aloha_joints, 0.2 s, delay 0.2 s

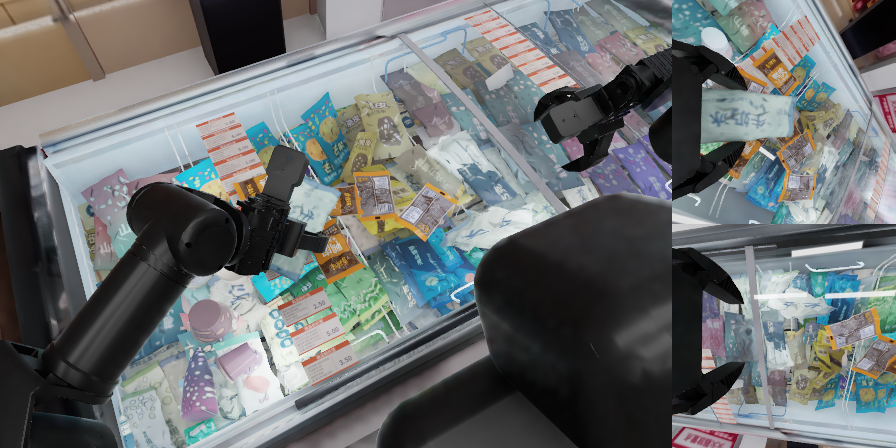R joints -149 -107 146 -134 16 33 82, 385 -408 92, 31 1 -95, 95 0 31, 94. L joints -69 50 -64 -116 100 68 30, 455 79 45, 38 -39 -84, -76 -65 -4, 86. Camera 55 204 757, 46 -23 -86, -45 -89 0
[-1.197, 0.866, -1.112, -2.017, 1.739, 1.180, 0.520, 0.91, -2.601, -1.860, 2.546, -2.333, 0.286, 0.572, 1.426, 1.00]

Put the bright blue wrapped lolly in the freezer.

[-1.213, 0.891, -1.102, -1.891, 1.658, 1.169, 0.447, 0.48, -2.601, -1.860, 2.546, -2.333, 0.286, 0.572, 1.426, 1.00]
